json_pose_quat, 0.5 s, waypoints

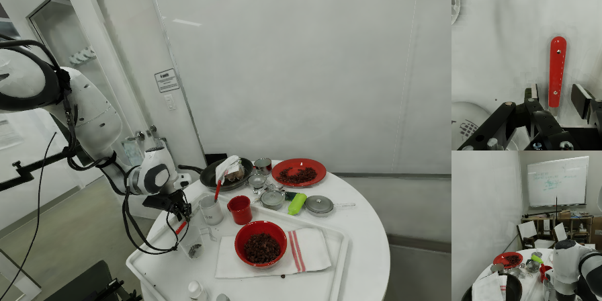R 486 195 35, -1 0 -100, -31 95 0, 40. Camera 290 -461 566, 57 72 -39, 70 -68 -24
{"arm": {"position": [0.486, 0.195, 0.035], "rotation": [0.003, 0.156, -0.988, -0.002], "gripper": 0.040}}

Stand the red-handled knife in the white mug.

{"arm": {"position": [0.485, 0.198, 0.017], "rotation": [0.003, 0.156, -0.988, 0.001]}}
